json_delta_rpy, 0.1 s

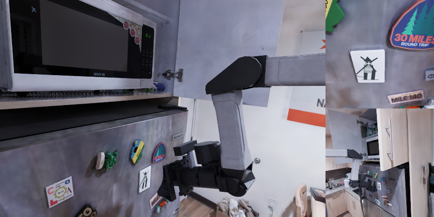R 489 -16 -291, 93 -1 -36, -2 -100 -2, 74. Camera 179 420 69, 62 -77 -17, -77 -63 6

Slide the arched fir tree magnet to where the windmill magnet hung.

{"arm": {"position": {"x": 6.4, "y": -11.6, "z": 15.0}, "rotation": {"roll": 1.5, "pitch": -0.3, "yaw": -0.1}}}
